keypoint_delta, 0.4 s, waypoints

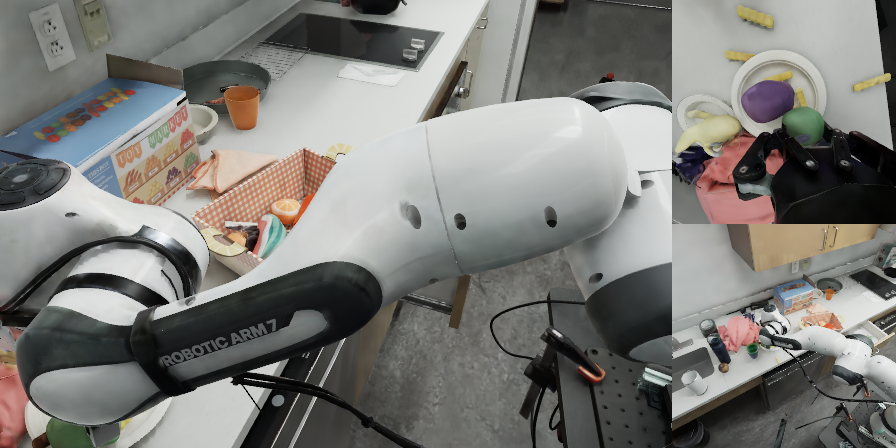R -288 573 324, -15 99 0, 65 10 -76, 60. Camera 819, 0 65 76, 100 0 0

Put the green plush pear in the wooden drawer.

R508457499519503468468496528
